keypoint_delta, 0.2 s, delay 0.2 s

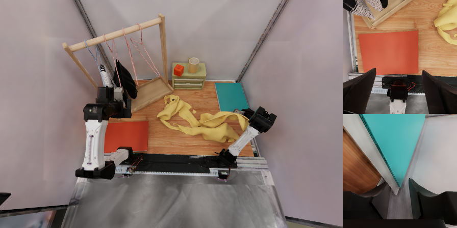R 613 940 587, 8 35 93, 22 -92 32, 35. L -282 654 393, 1 80 60, 100 0 -3, 87. Camera 954, -1 86 51, 100 1 0

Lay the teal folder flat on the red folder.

R497504503496509495500502501 L500500500504500499495500500
